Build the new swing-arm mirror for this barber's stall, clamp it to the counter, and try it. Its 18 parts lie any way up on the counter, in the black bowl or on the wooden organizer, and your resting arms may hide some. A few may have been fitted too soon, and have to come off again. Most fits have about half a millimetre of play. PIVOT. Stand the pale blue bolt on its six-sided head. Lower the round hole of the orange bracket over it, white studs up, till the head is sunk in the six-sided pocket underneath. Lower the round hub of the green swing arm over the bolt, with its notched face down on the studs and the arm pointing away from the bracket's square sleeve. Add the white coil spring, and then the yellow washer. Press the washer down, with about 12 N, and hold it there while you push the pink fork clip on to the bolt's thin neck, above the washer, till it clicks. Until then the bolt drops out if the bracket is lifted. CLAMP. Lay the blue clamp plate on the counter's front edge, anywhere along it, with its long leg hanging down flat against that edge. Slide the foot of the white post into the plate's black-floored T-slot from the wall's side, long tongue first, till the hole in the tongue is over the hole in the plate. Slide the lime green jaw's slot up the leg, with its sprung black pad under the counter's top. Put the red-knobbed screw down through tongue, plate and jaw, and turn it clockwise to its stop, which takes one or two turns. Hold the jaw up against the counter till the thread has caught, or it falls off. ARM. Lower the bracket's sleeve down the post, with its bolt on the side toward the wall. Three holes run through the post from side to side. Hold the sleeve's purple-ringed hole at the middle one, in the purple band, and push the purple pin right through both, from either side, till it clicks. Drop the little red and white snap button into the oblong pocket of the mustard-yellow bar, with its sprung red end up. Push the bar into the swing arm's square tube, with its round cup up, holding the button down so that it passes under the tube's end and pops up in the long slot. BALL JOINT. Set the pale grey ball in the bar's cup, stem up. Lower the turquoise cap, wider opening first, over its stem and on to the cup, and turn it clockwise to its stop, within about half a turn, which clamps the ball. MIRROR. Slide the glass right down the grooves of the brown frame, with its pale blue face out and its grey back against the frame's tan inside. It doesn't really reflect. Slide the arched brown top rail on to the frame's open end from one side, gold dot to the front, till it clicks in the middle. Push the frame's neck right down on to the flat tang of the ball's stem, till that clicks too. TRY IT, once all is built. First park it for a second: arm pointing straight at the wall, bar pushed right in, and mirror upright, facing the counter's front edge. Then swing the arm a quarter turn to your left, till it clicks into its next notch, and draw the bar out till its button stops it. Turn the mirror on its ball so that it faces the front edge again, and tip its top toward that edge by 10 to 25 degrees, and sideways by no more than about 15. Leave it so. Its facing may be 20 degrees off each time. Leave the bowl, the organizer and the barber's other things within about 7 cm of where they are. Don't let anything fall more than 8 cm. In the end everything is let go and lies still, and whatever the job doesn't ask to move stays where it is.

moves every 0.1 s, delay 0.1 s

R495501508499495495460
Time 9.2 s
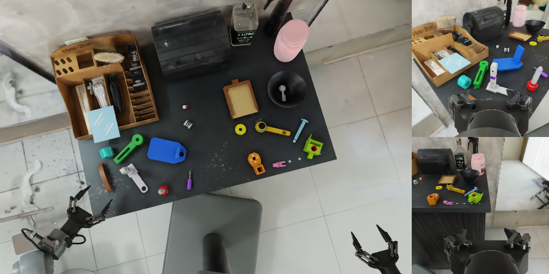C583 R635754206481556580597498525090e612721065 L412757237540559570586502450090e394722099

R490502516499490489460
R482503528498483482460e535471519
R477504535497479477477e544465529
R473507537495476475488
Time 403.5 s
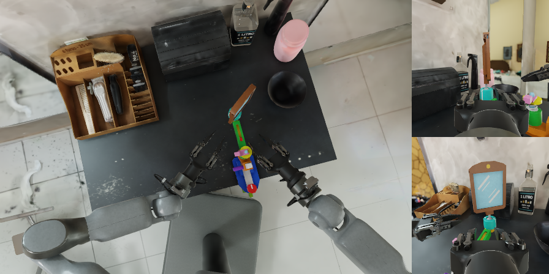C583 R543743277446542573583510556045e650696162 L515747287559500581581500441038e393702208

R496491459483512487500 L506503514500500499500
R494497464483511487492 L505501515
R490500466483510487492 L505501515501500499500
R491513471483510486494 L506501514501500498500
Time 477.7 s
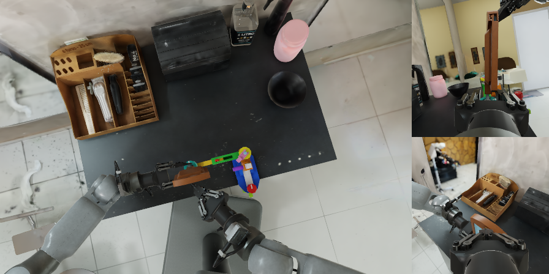C583 R490714245440561552560490580003e620648175 L491751257597500525524517405037e376706173

hold
hold
hold
hold
hold
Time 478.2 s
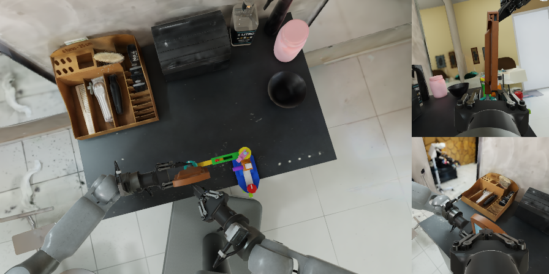C583 R491714245441561553560489580003e619645174 L491751257597500525524517405037e376706173

hold
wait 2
R500500499
hold
hold
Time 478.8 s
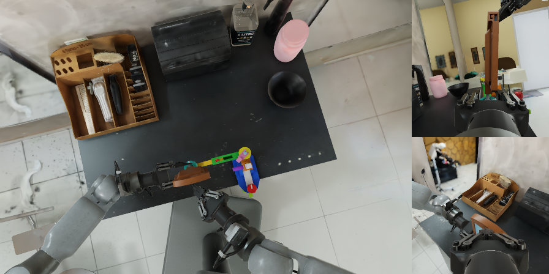C583 R491714245441561552559489580003e619645173 L491751257597500525524517405037e376706173

R501500500
R501500499e497493492
Re496492491
hold
hold
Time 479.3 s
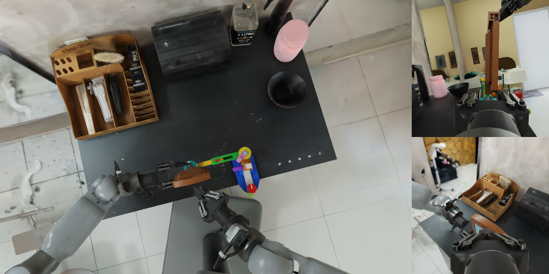C583 R491714245441561553560489580003e618643171 L491751257597500525524517405037e376706173

hold
R500500499
R500501498e496493492
Re496492492
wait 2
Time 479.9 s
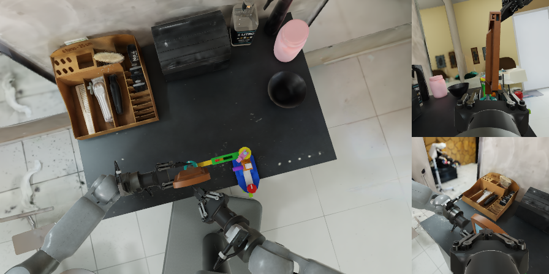C583 R491714244441561553559489580003e617642170 L491751257597500525524517405037e376706172

hold
hold
L496500499
L492500498
L488500498
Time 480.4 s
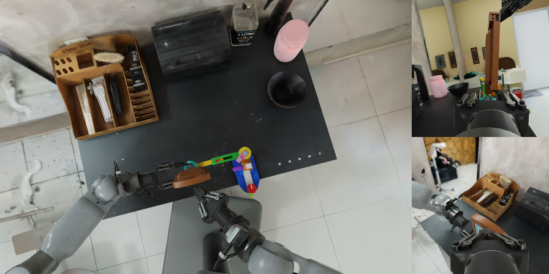C583 R491714244441561553560489580003e617641170 L490751256597500524524517404037e376706171

L486500499
L488500499
L489501500
R500500499e497495494 L490501499
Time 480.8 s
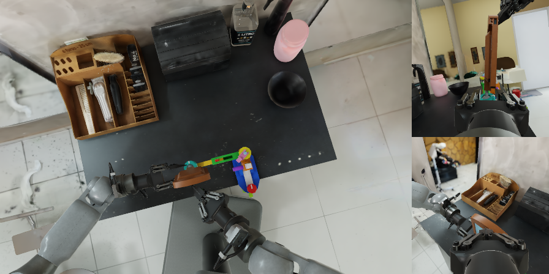C583 R491714244441561553560489580003e617641169 L486751255597500524524517404037e375706168

Re497494493 L489502500
L490502500
L492502500
L493503500
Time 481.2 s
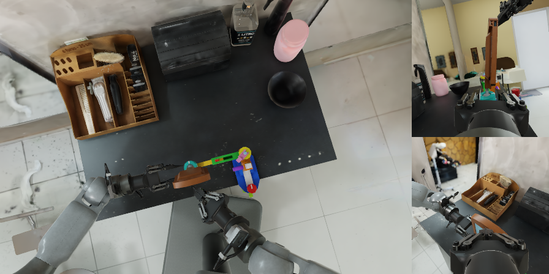C583 R491714244441561553559489580003e616640168 L483752254597500524524518405037e375707167

L494504500
L494505500
L494504500
Re497495495 L494504500
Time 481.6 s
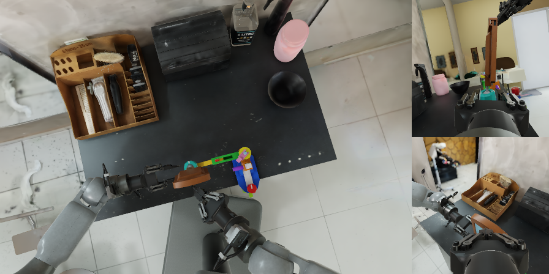C583 R491714244441561553560489580003e616640168 L481753254597500524524518405037e374707166

Re497495494 L494504500
L495504499
L495504500
L495505500
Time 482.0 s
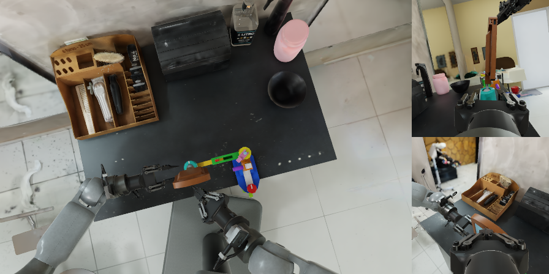C583 R491714244441561553559489580003e615639167 L480754254597500524524518405037e374707166

L495505500
L495505500
R500500499 L496504500
L497504500
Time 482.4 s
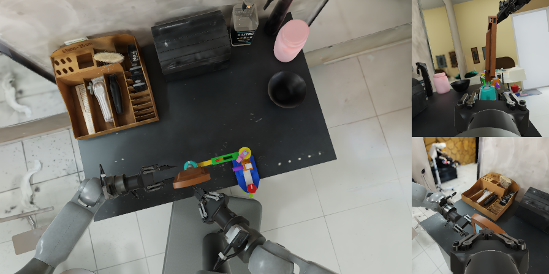C583 R491714244441561553560489580003e615639167 L478755254597500525524518405037e374707166

L497504500
L498503500
L499502500
hold
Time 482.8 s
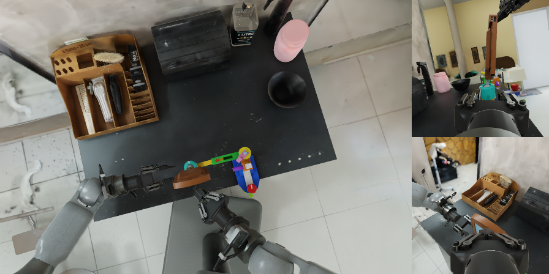C583 R491714244441561553559489580003e615639167 L477756254597500525524518405037e374707166

hold
R500500502
R500499503
R499499505
R499499506
R499500505
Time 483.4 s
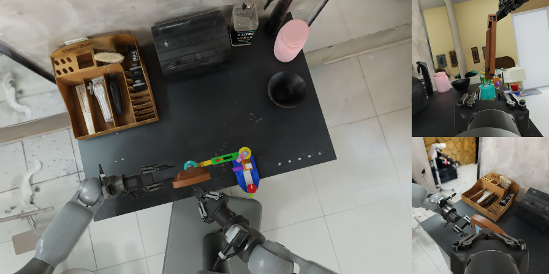C583 R491714245440561552559489580003e615638167 L477756254597500525524517405037e374707166

R500500505
R500500506
R499499506
R500500504
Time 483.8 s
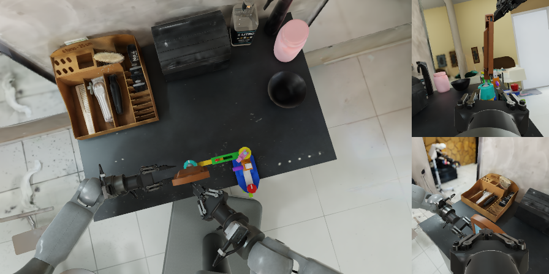C583 R490713246440561552559489580003e614638168 L477756254597500525524517405037e374707166

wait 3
R500500502
R500500502
hold
R500500501
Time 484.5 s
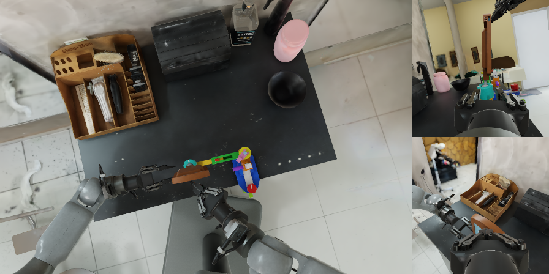C583 R490713247440561553559489580003e614638169 L477756254597500525524517405037e374707166

R500500502
R499500502
R499500502
hold
Re497496496
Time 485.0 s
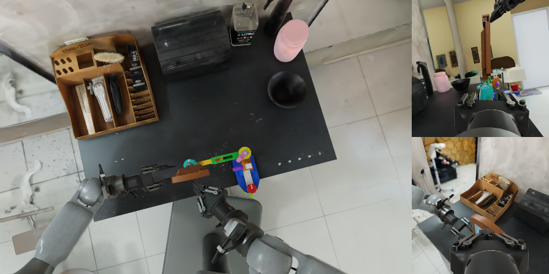C583 R490713248440561553560489580003e613638169 L477756254597500525524517405037e374707166

Re498496496
hold
hold
hold
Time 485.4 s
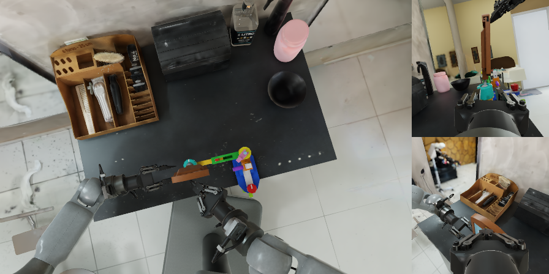C583 R490714248441561552559489580003e613638168 L477756254597500525524517405037e374707166

R500499501
R500498501
R500499501
R499500501
R499500502
hold
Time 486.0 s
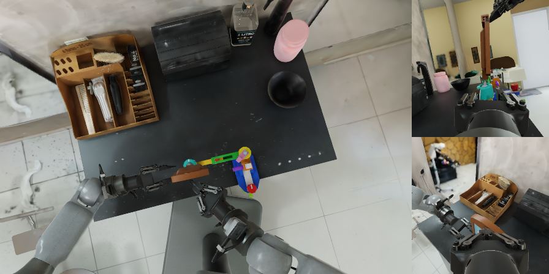C583 R490713248441561553559489580003e613638168 L477756254597500525524517405037e374707166

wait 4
R501501499
R501501498
R501501496
R502501496
R502500496
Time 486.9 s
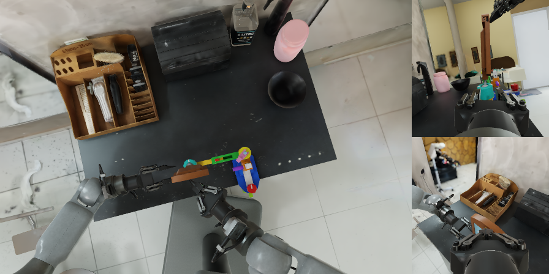C583 R490714248440561552559489580003e613637168 L477756254597500525524517405037e374707166

R501499497
R501499497
R501499497
R501499497
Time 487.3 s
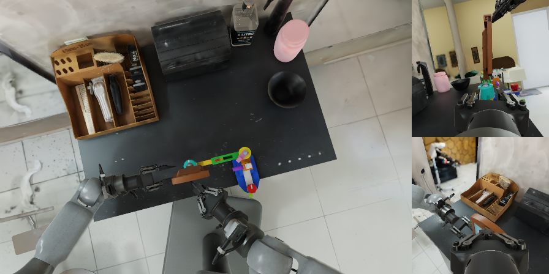C583 R490714247441561552559489580003e613637168 L477756254597500525524517405037e374707166

R500499497
R500499498
R500499498
R500499498
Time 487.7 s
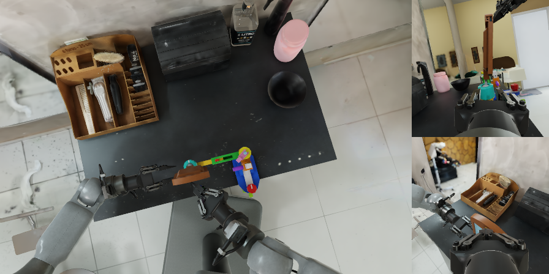C583 R491714246441561552559489580003e613637167 L477756254597500525524517405037e374707166

R500499498e499497494
R500499498e498496494
hold
hold
hold
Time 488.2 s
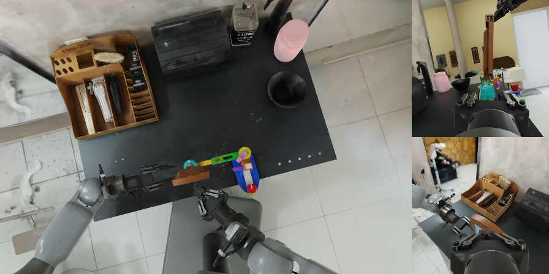C583 R491714245440561552559490580003e613637166 L477756254597500525524517405037e374707166

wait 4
R500500502
R499499503
R499498505
R499499506
R499499505
R500500505
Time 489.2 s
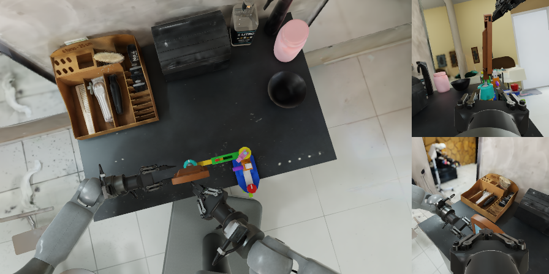C583 R490713247440561552559489580003e612636167 L477756254597500525524517405037e374707166

R499500506
R500500506
R500499504
R500500503
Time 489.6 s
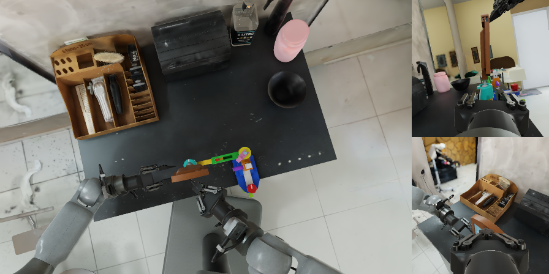C583 R490713248440561552559489580003e611636167 L477756254597500525524517405037e374707166

R500500503
R500500503
R500499503
R500499502
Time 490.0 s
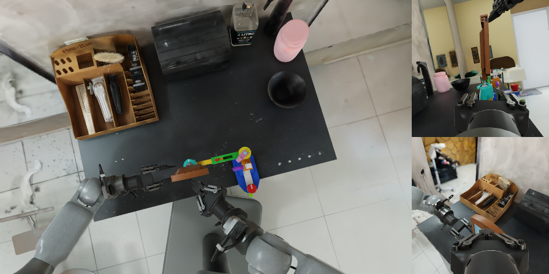C583 R489713249440561552559489580003e611636168 L477756254597500525524517405037e374707166

R501500502
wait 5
R500500499
R500500498
R501500497
R501500496
R501500496
R500500497
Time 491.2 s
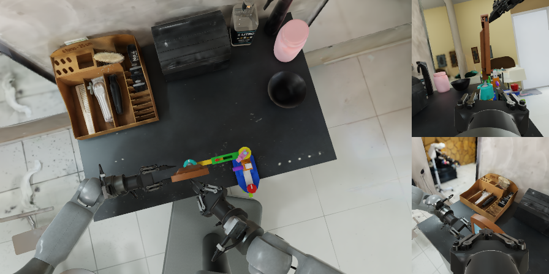C583 R490714248441561552559489580003e612636168 L477756254597500525524517405037e374707166

R500500497
R500499497
R500499497
R500499498
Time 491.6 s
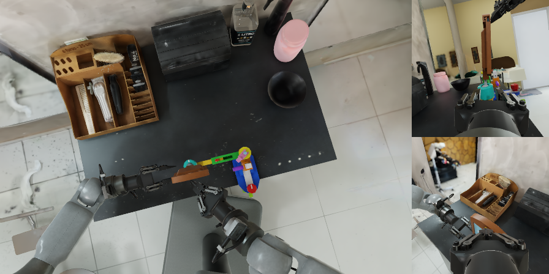C583 R490714248441561552559489580003e612637167 L477756254597500525524517405037e374707166

R500499498
R500499497
R500499497
R499499498
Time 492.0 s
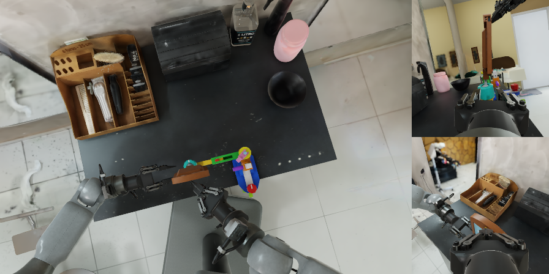C583 R490714247441561552560489580003e612637167 L477756254597500525524517405037e374707166

R499499498
R499499498
R500499498
hold
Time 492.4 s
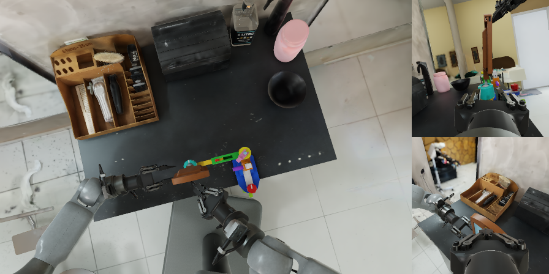C583 R490714247441561552560489580003e612636167 L477756254597500525524517405037e374707166

hold
R500500498
R500500498
hold
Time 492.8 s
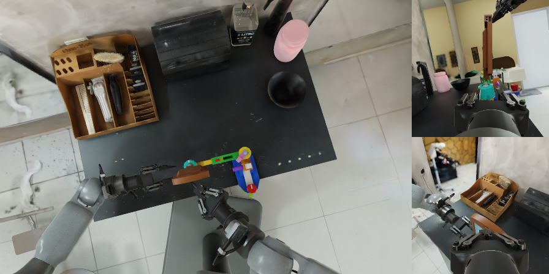C583 R491714246441561552559489580003e613637166 L477756254597500525524517405037e374707166

hold
hold
hold
hold
hold
R500500499
hold
hold
hold
hold
R500500499
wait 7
R500500499
hold
hold
hold
R500501499
hold
hold
R501500500
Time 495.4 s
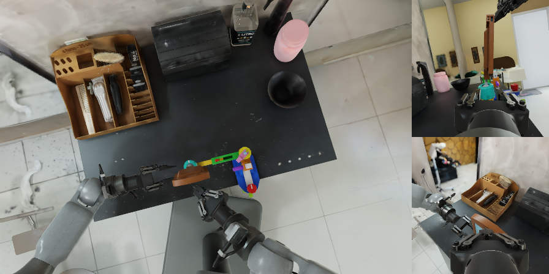C583 R491714245440561552559489580003e613636166 L477756254597500525524517405037e374707166

hold
R500500499
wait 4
R500500502
R499500504
R499499506
R498500507
R498499508
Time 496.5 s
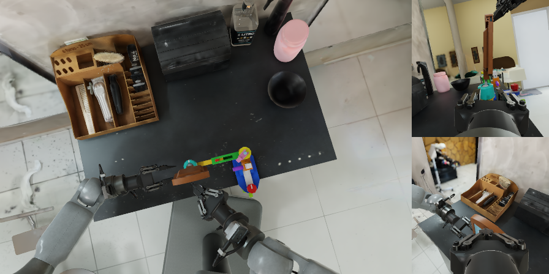C583 R490713247440561553559489580003e612636166 L477756254597500525524517405037e374707166

R498500508
R499500506
R499501505
R500501506
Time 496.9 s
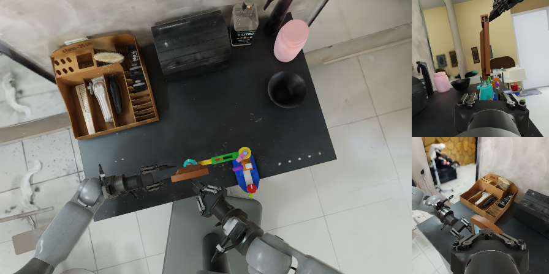C583 R489713249440561553559489580003e611636168 L477756254597500525524517405037e374707166

R500501506
R500501505
R500501503
R500501503
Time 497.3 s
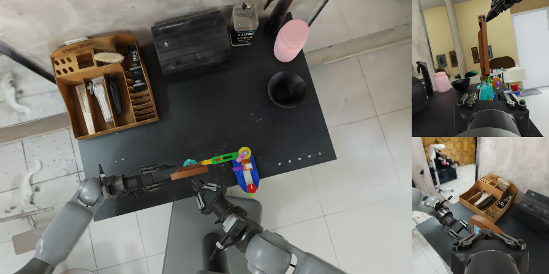C583 R489712250440561553559489580003e611636168 L477756254597500525524517405037e374707166

R500501502
R500501502
R500501501
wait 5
R501501500
R501501499
R501501497
R501500496
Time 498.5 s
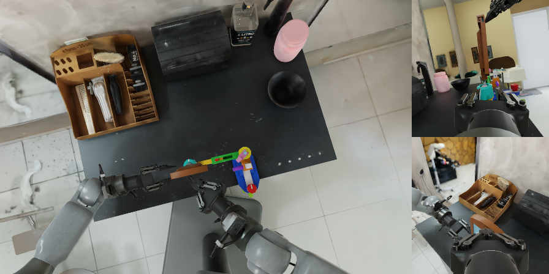C583 R489713250441561552559489580003e611636169 L477756254597500525524517405037e374707166

R501500496
R501499497
R501499497
R501498497
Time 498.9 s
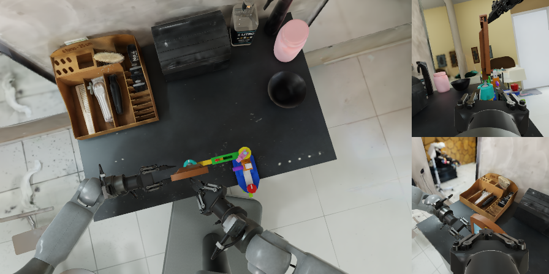C583 R490714249441561552559489580003e611636168 L477756254597500525524517405037e374707166

R500498497
R500498498
R500498498
R500498498
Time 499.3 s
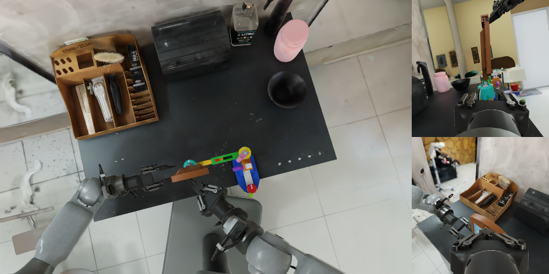C583 R490714249441561552559489580003e611636168 L477756254597500525524517405037e374707166

R500498497
R500498498
R500498498
R500498498
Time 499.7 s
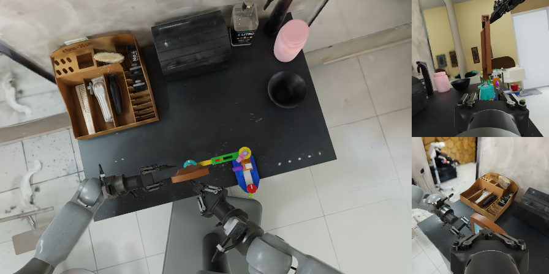C583 R490714248441561552559490580003e612636167 L477756254597500525524517405037e374707166

R500498498
R500498498
R499498498
R499499498
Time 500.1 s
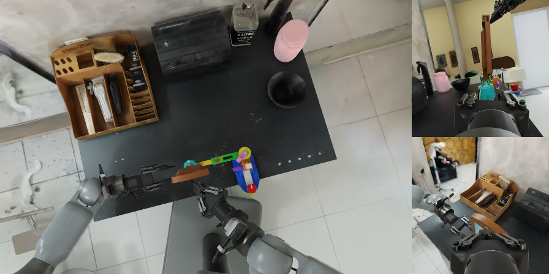C583 R490714247441561552559490580003e612636167 L477756254597500525524517405037e374707166

hold
R500500498
Re499497495
R500499498e499497495
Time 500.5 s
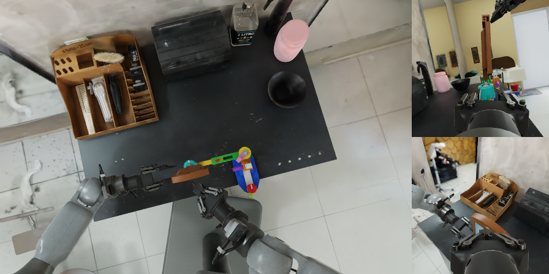C583 R490713247440561553560490580003e612636167 L477756254597500525524517405037e374707166

R501501499
R501502498
R501502498
R501501498
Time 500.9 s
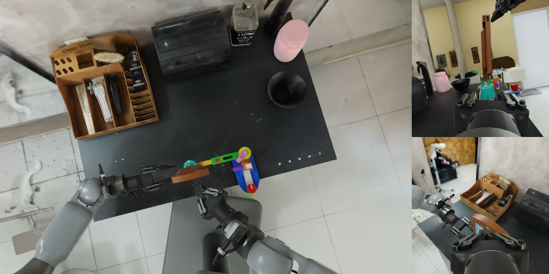C583 R490713247440561553559489580003e612636166 L477756254597500525524517405037e374707166

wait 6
R500500501
R499500503
R498500504
R498500506
R498500505
